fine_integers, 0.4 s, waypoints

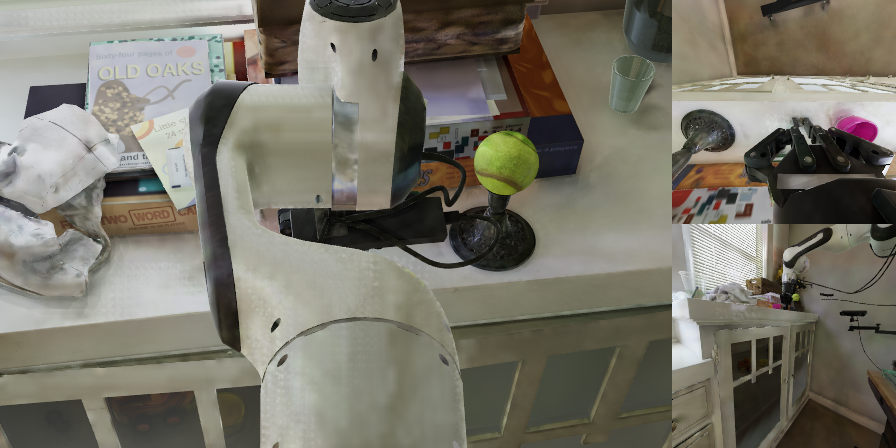R 680 -237 14, 7 -1 -100, 21 98 0, 18. Camera 88 -14 770, 63 -23 -74, -34 -94 0
67962,-23693,1357,3245,30559,-60,1803

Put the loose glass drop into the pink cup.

68303,-22370,5058,3210,30633,-134,0
